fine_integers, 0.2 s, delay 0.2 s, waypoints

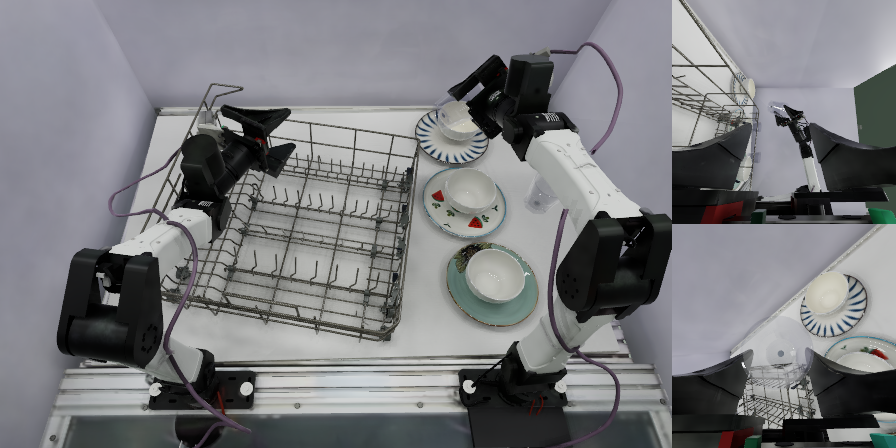R 531 -238 256, 89 6 -45, -28 -70 -65, 81. L 439 141 272, 86 -51 -2, 2 0 100, 88. Camera -111 44 856, 50 0 -87, -1 -100 0
53062,-23776,25635,-21833,8607,-13130,8082,43935,14052,27217,14273,8183,7939,8804

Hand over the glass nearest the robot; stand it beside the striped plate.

55028,-27793,23635,-22788,7884,-13427,5504,44010,13944,27144,14309,8180,7919,8820
